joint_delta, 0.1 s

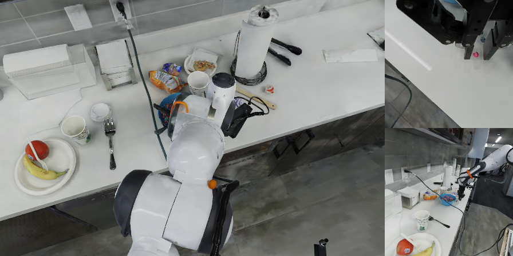R joints -25 26 7 -109 -3 134 -75, 599 -198 29, 1 1 -100, 84 -54 0, 21. Camera 101 -113 1037, 45 0 -89, 1 -100 0

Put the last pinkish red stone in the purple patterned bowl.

R504511495501493510510499
